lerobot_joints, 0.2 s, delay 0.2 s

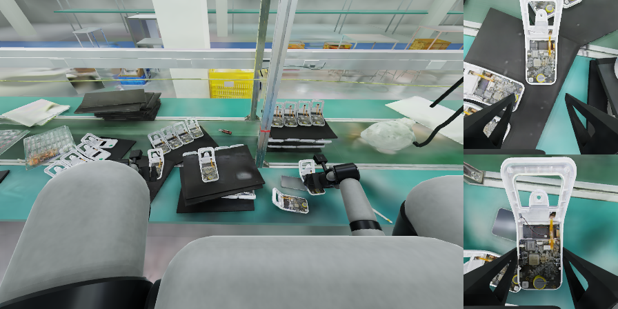R joints 11 20 11 -111 -9 67 -33, 499 -321 68, 46 9 -89, 12 -99 -3, 73. L joints 0 24 22 -89 5 58 -28, 521 450 78, 52 1 -86, 14 -99 7, 88. Torso joints 700. Base. Camera 65 57 702, 70 0 -72, 0 -100 0
{"right_j1.pos": 10.9, "right_j2.pos": 20.1, "right_j3.pos": 10.9, "right_j4.pos": -111.1, "right_j5.pos": -8.9, "right_j6.pos": 66.5, "right_j7.pos": -33.5, "right_grip.pos": 82, "left_j1.pos": 0.1, "left_j2.pos": 24.3, "left_j3.pos": 22.1, "left_j4.pos": -88.7, "left_j5.pos": 4.9, "left_j6.pos": 58.0, "left_j7.pos": -27.6, "left_grip.pos": 98, "t1.pos": 699.8, "forward.pos": 0.0, "left.pos": 0.0, "turn_left.pos": 0.0}

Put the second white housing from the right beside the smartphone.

{"right_j1.pos": 9.1, "right_j2.pos": 21.4, "right_j3.pos": 14.7, "right_j4.pos": -104.8, "right_j5.pos": -8.5, "right_j6.pos": 62.5, "right_j7.pos": -34.1, "right_grip.pos": 69, "left_j1.pos": 0.1, "left_j2.pos": 24.3, "left_j3.pos": 22.1, "left_j4.pos": -88.7, "left_j5.pos": 4.9, "left_j6.pos": 58.0, "left_j7.pos": -27.6, "left_grip.pos": 100, "t1.pos": 699.8, "forward.pos": 0.0, "left.pos": 0.0, "turn_left.pos": 0.0}
